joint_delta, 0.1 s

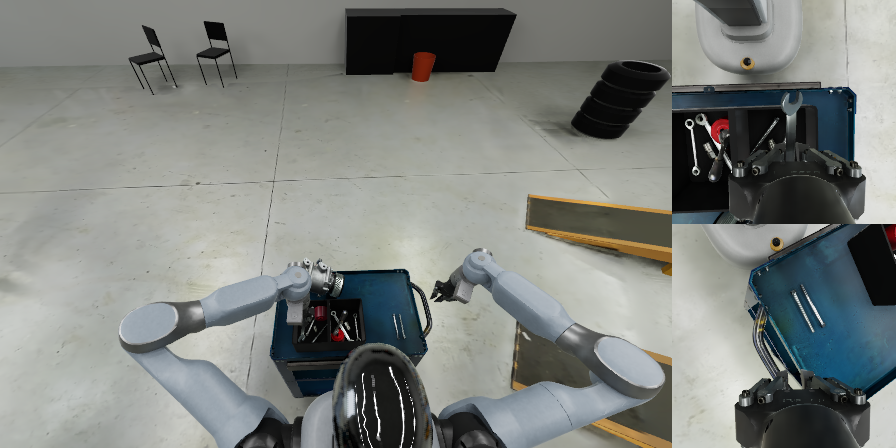R joints -108 -20 73 102 1 35 -60, 452 -328 166, 15 19 -97, 46 85 24, 17. L joints 115 42 -85 -117 -6 -30 71, 368 175 163, 0 1 -100, 3 100 1, 14. Camera -44 59 1158, 68 -1 -74, -2 -100 -1

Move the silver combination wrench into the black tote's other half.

R500500500500500500500501 L507527490507497507489486
